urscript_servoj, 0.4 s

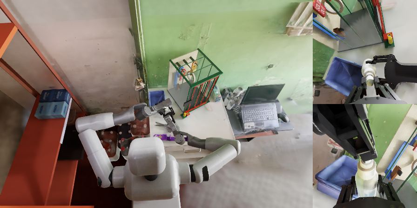R joints 60 60 -99 -123 43 2 -58, 488 -116 153, 96 29 1, 25 -87 43, 40. L joints -111 26 97 -106 -106 46 21, 456 -93 226, 52 -53 -67, -85 -41 -33, 16. Camera -133 -25 1241, 52 -1 -85, -5 -100 -1
servoj([1.0518, 1.0390, -1.7323, -2.1450, 0.7537, 0.0273, -1.0098]) # right
rq_move(113) # right
servoj([-1.9367, 0.4453, 1.6906, -1.8487, -1.8482, 0.7954, 0.3658]) # left
rq_move(198) # left

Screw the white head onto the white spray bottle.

rq_move(255) # right
servoj([-1.9298, 0.4385, 1.6998, -1.8404, -1.8357, 0.7872, 0.3608]) # left
rq_move(255) # left
